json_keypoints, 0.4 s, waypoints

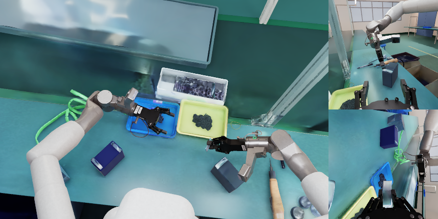R 381 -182 189, 5 89 -45, 29 42 86, 18. L 432 -6 244, -29 -96 0, -96 29 0, 70. Camera 19 -13 1245, 42 3 -91, 10 -99 2
{"right": {"points": [374.7, -289.2, 243.0, 375.7, -190.1, 172.8, 386.4, -174.3, 205.3]}, "left": {"points": [466.9, 109.0, 243.2, 388.8, 7.3, 243.6, 475.1, -19.0, 243.5]}}

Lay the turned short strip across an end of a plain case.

{"right": {"points": [353.1, -308.5, 269.9, 343.3, -245.0, 167.4, 357.9, -222.6, 184.8]}, "left": {"points": [469.4, 114.9, 245.6, 391.8, 13.0, 246.2, 477.8, -12.9, 246.0]}}
